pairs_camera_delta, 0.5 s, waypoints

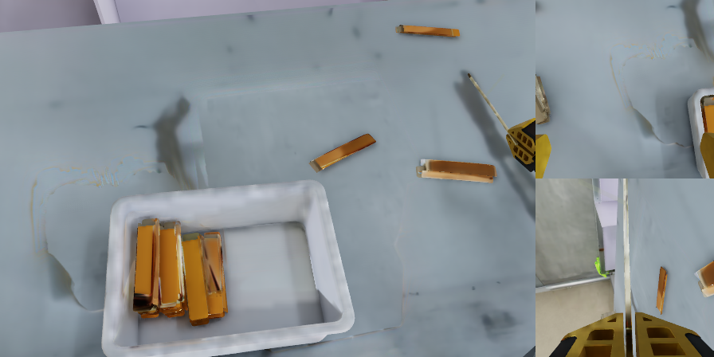R 378 -67 756, -58 -46 67, 11 77 63, 3. L -362 -70 543, -1 15 99, 100 0 1, 93. Camera 703, 1 -60 -80

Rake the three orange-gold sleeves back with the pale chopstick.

R: position x=-11 y=-105 z=+99 rotation rx=+2.2 ry=-0.3 rz=+9.1 grip=-3 | L: position x=+0 y=+0 z=+0
